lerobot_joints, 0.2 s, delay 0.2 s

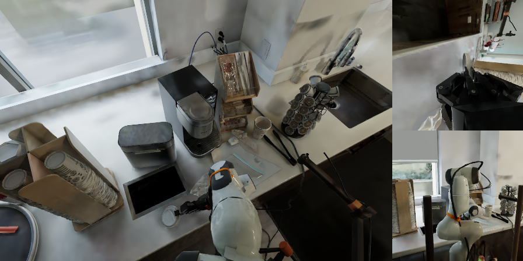R joints -26 14 -15 -135 55 96 -64, 400 -83 55, 19 88 -43, 11 42 90, 14. Camera 197 -61 958, 51 -27 -82, -47 -89 0
{"j1.pos": -26.3, "j2.pos": 13.9, "j3.pos": -15.3, "j4.pos": -134.7, "j5.pos": 54.7, "j6.pos": 95.6, "j7.pos": -64.2, "grip.pos": 15}

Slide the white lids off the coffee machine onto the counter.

{"j1.pos": -26.6, "j2.pos": 16.6, "j3.pos": -14.9, "j4.pos": -132.7, "j5.pos": 55.6, "j6.pos": 95.0, "j7.pos": -65.9, "grip.pos": 0}
